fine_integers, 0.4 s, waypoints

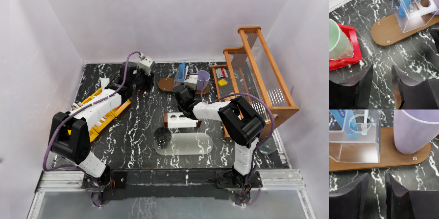R 443 -103 79, 91 -23 -35, -25 -97 0, 27. L 432 96 182, 73 -49 -48, -56 -83 -1, 27. Camera -123 11 849, 51 2 -86, 0 -100 -2
44327,-10261,7887,24535,-3092,17021,2672,43242,9611,18229,23604,-7280,14101,2688

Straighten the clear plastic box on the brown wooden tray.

49464,-11413,5986,24534,-3048,17135,2591,43330,9489,18445,23438,-7306,14162,2596
